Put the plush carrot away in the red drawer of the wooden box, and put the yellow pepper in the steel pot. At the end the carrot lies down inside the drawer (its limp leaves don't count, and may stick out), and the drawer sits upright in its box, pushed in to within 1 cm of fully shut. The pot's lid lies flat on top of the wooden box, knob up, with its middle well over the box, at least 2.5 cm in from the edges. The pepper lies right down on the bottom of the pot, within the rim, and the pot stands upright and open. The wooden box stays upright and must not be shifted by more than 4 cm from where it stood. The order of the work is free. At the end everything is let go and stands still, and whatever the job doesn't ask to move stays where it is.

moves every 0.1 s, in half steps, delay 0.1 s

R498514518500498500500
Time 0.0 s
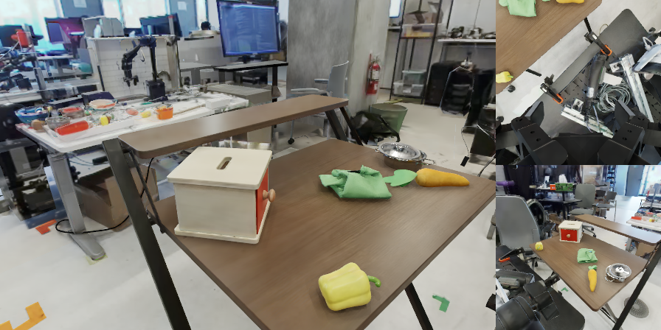C523 R602475342502600497600498500085

R495528534500494500500
R491558566500488500500
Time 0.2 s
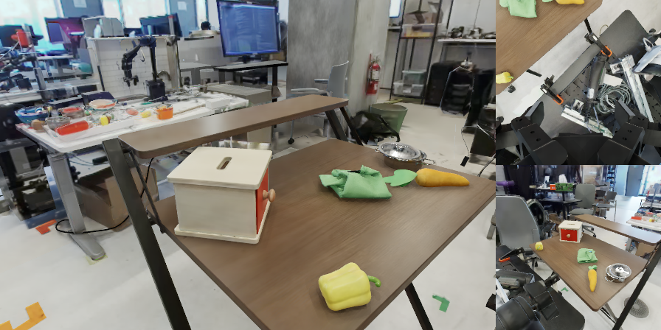C523 R602477345502600497600498501085

R488576584500486500500
R488592604500484500500
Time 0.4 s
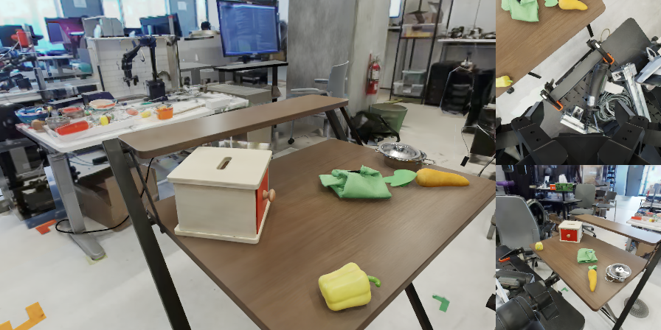C523 R601483352502600498600498506085

R486596608500482500500
R488600610498482500500
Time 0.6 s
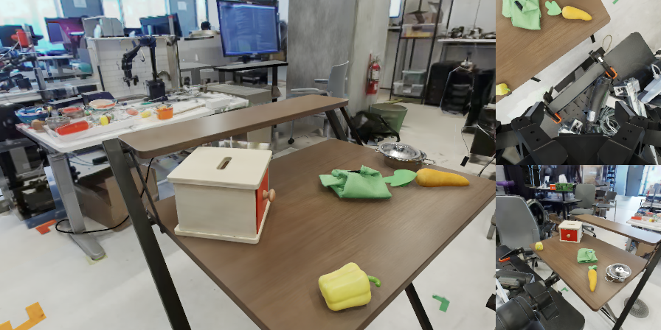C523 R599491362502600499599498511085

R486600608498482500500
R488598608498482500500
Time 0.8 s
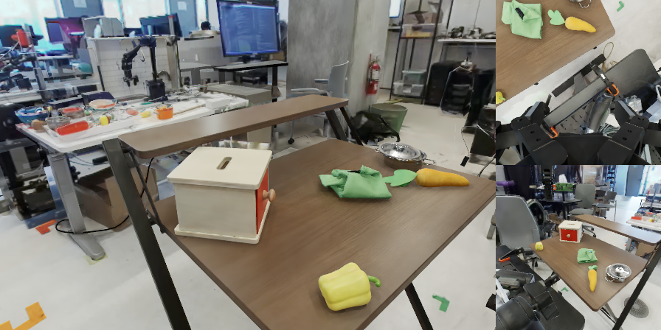C523 R598500373502600498599498517085

R486596608500482502500
R486596610500482502500
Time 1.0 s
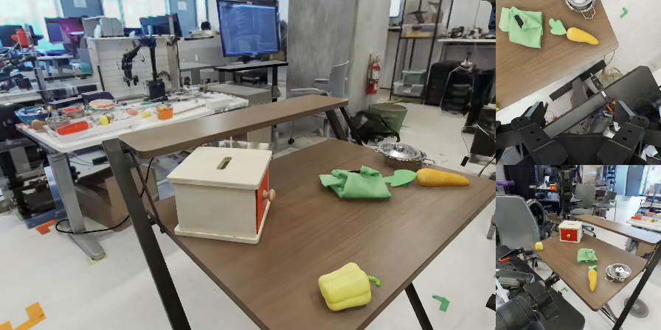C523 R597508383502600498597499523085

R484596610500482502500
R484596612500482500500
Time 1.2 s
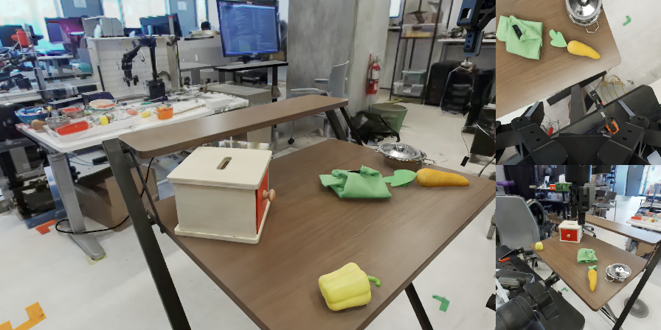C523 R595516393501600499596499528085

R486596610500482500500
R486596610500482500500
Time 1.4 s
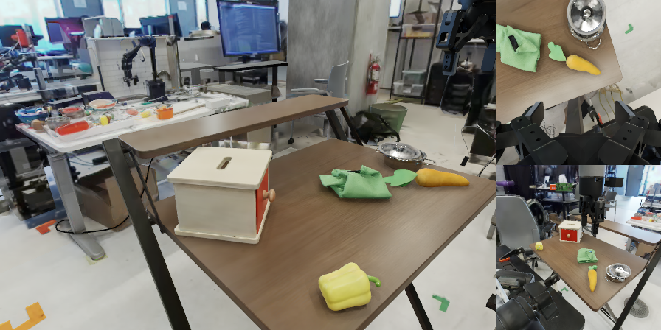C523 R594525403501600499594499534085

R486598610500482502500
R486598612500482502500
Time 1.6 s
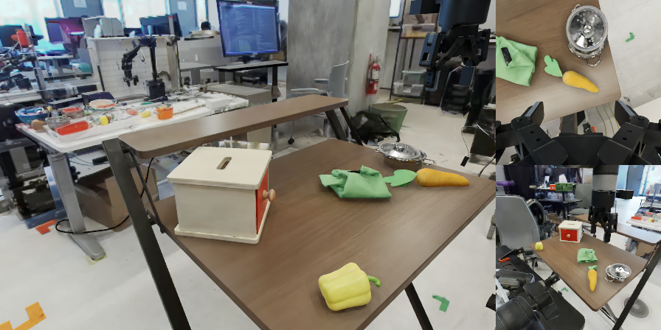C523 R592533413501600500592499539085

R486598610500482502500
R488588600500484500500
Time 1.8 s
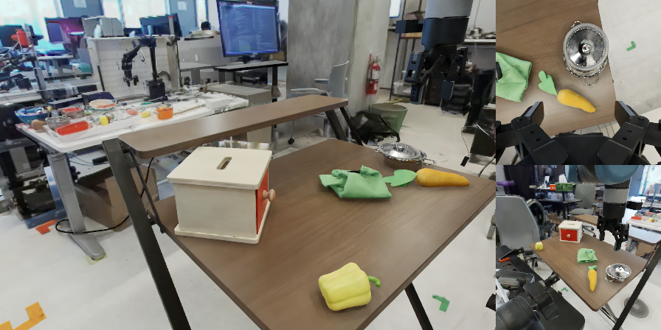C523 R591542424500600500590500544085

R488580590500486500500
R493556562498490500500
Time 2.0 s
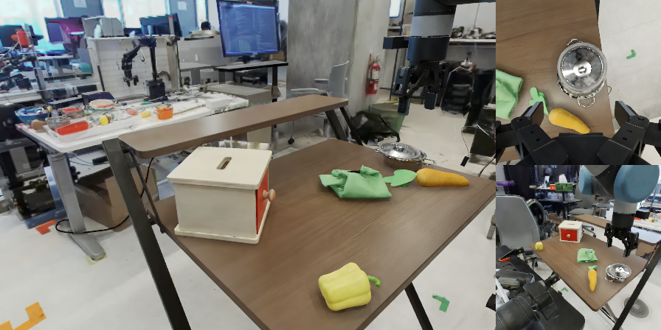C523 R590549432500600501587500548085

R495540540498492500500
R500520514
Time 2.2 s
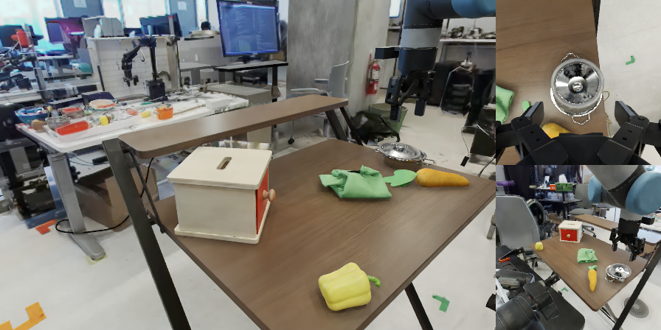C523 R589552437500600500586500551085

R500512504
R502506498
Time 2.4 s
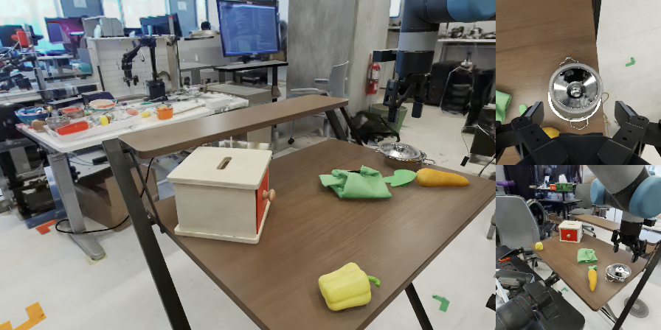C523 R589553438500600500586500551085

R502504498
R502504498
R500504498
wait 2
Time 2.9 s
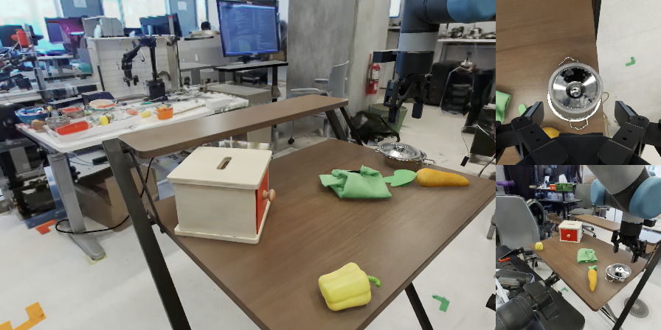C523 R589554438500600500586500552085

hold
hold
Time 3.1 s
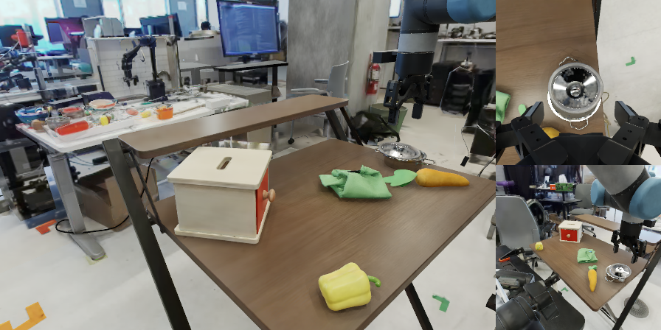C523 R589554438500600500586500552085

R498518498504500502480
R498534496510500504480
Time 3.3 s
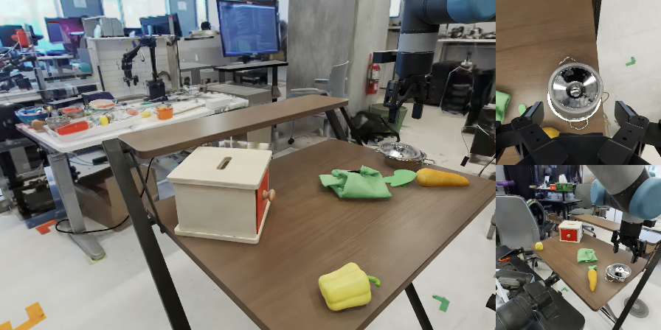C523 R589554438500600500586500552084

R496552494514500506460
R496556492514500508470
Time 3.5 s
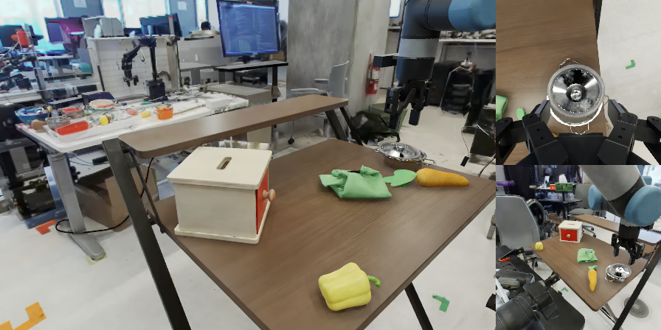C523 R589559437498600505586499551064

R498548494510500506470
R500538496504500504484
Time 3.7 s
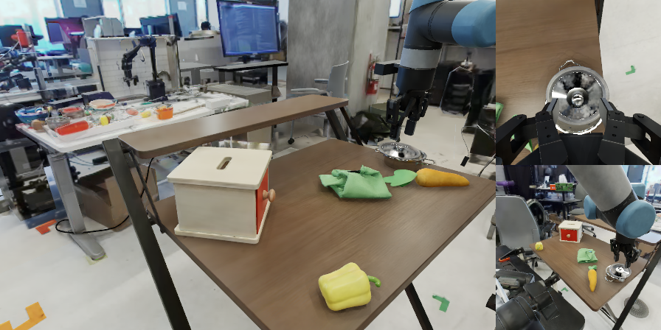C523 R588564437496600509586499551039

R500528498500500500492
R500528498
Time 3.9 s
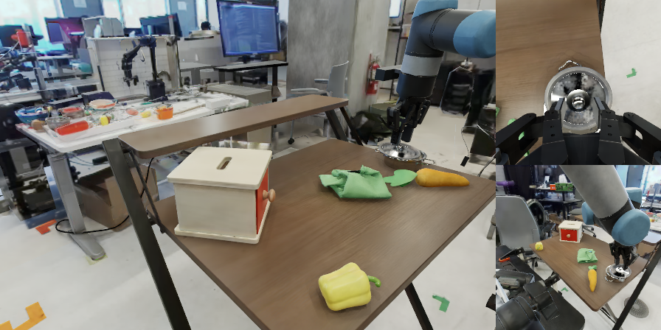C523 R588566437495599509586499551033

R500516500
R500506502
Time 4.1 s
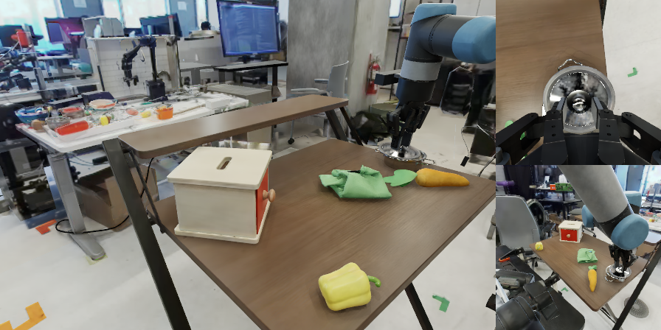C523 R588568437496600509586499551031

hold
hold
